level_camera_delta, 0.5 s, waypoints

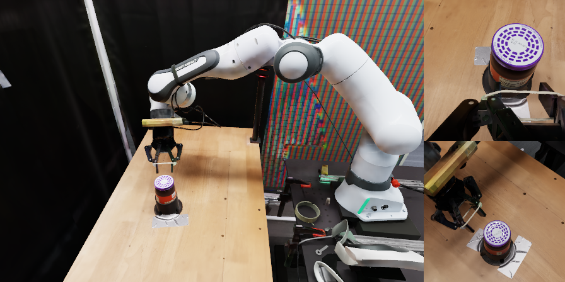R -169 600 659, 7 74 -67, -99 0 -10, 49. Camera 730, 0 58 81, 100 0 0

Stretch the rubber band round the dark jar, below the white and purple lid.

R502499499500500500499
